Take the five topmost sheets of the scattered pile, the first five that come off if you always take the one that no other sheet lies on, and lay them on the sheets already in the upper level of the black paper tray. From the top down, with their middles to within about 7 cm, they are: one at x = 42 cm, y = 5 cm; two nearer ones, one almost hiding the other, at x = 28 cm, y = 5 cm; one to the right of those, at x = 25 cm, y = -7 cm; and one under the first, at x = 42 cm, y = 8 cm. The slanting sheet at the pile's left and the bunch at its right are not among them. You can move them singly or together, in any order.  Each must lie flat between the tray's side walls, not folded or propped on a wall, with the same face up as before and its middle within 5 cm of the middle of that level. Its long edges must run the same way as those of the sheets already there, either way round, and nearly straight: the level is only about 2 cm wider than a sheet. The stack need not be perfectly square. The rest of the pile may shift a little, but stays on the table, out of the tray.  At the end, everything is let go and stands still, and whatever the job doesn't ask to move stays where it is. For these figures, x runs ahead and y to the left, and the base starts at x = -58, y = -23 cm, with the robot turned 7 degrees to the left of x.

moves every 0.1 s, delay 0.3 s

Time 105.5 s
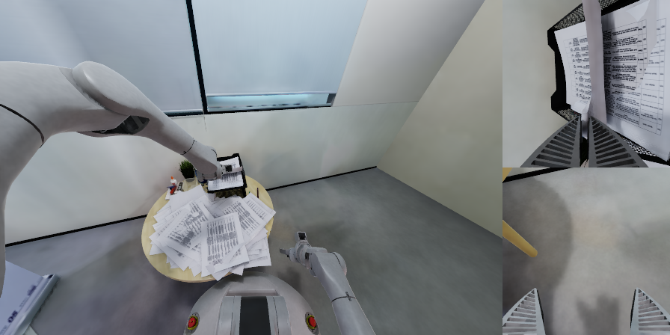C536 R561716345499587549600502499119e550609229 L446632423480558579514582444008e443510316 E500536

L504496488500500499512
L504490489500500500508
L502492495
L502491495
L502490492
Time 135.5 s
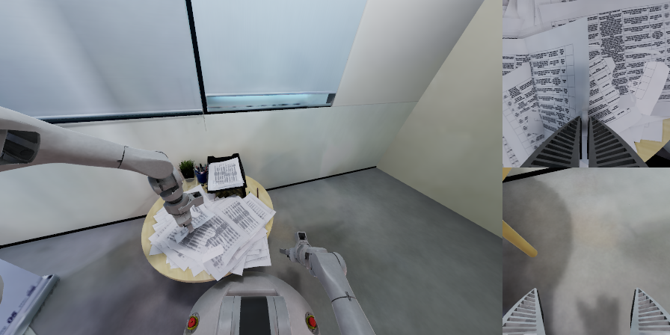C536 R561716345499587549600502499119e550609229 L427663347496600509566509426008e401512299 E500536

L450395557521501517500e498452470
L451388549521500517500e498454465
L454386540521500516500e498458462
L458390531520499515500e498464460
L464399522518499513500e498470463
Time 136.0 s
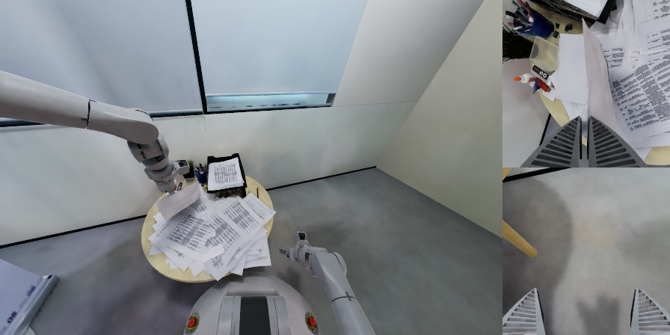C536 R561716345499587549600502499119e550609229 L403622372471588537557547433008e400492288 E500536

L471415513515499511500e498477467
L479433508512499508500e499484474
L488458504507499505500e499490484
L495481502503500502500e500496493
L499494501
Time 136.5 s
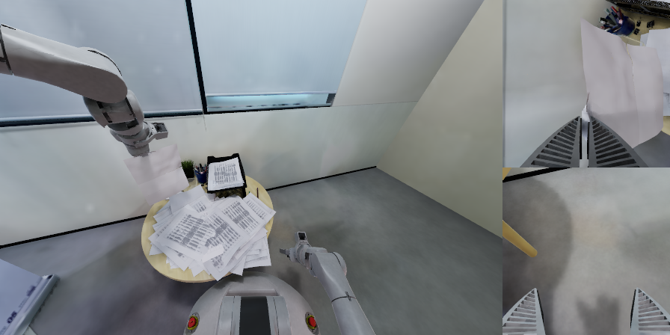C536 R561716345499587549600502499119e550609229 L385577383452565558544576451008e399477272 E500536

L500498501
L501498502
L501499502
L501498502
L500499502
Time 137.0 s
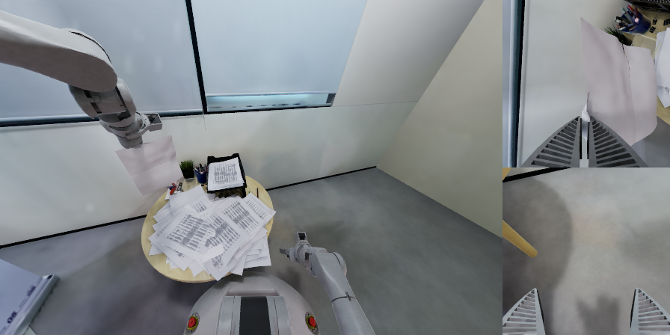C536 R561716345499587549600502499119e550609229 L382569383450562561542579454008e399475268 E500536

L500499501
hold
hold
L499500502e502500502
L495501506500498500500e505498507
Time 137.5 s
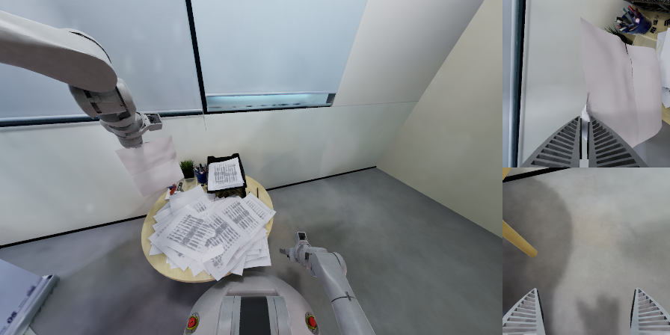C536 R561716345499587549600502499119e550609229 L382569383450561561541579455008e399475269 E500536

L488501514500497501500e511497514
L483503521500496501500e516497521
L480503529500496501500e521498526
L480502537501496502500e526499532
L482500545502498503500e532502537
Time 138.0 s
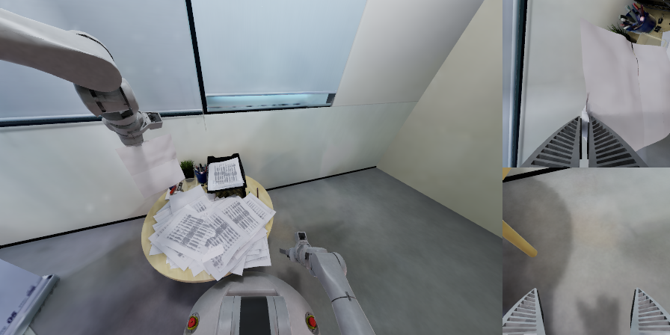C536 R561716345499587549600502499119e550609229 L380569387448561560543579456008e402475272 E500536

L487499552502500504500e536506540
L495496560503502504500e540512542
L506495567503504505500e543518544
L520494572503507505500e546524543
L536496575503510505500e547530540
